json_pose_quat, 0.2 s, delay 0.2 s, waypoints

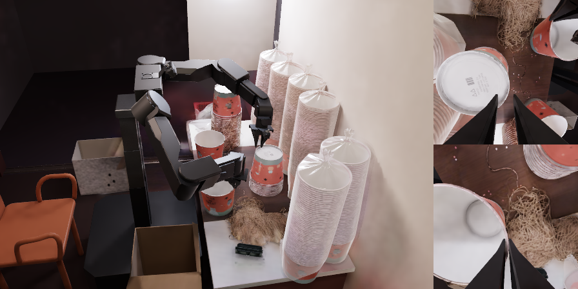R 340 -298 143, 3 17 -98, 94 -34 -3, 5. L 476 -142 245, -12 -17 -98, -99 0 12, 23. Camera 80 -1607 1277, 11 82 -56, 99 -13 0
{"right": {"position": [0.340, -0.298, 0.143], "rotation": [0.064, -0.816, -0.571, -0.062], "gripper": 0.005}, "left": {"position": [0.476, -0.142, 0.245], "rotation": [0.105, 0.707, -0.699, 0.018], "gripper": 0.023}}

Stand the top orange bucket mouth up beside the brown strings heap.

{"right": {"position": [0.338, -0.298, 0.135], "rotation": [0.068, -0.818, -0.569, -0.055], "gripper": 0.000}, "left": {"position": [0.475, -0.147, 0.246], "rotation": [0.109, 0.706, -0.700, 0.025], "gripper": 0.025}}
